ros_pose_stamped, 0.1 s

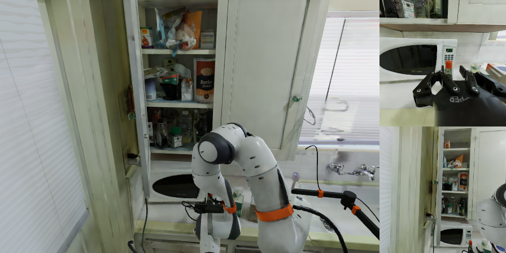R 463 -79 173, 78 -63 -4, -63 -78 0, 52. Camera -240 526 978, 77 -52 -37, -55 -83 0
pose: {position: {x: 0.4631, y: -0.0789, z: 0.1732}, orientation: {x: 0.681, y: -0.239, z: 0.653, w: 0.231}}
gripper: {position: 0.0516}

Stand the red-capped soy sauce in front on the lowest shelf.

pose: {position: {x: 0.4681, y: -0.0834, z: 0.1721}, orientation: {x: 0.681, y: -0.239, z: 0.652, w: 0.231}}
gripper: {position: 0.0523}
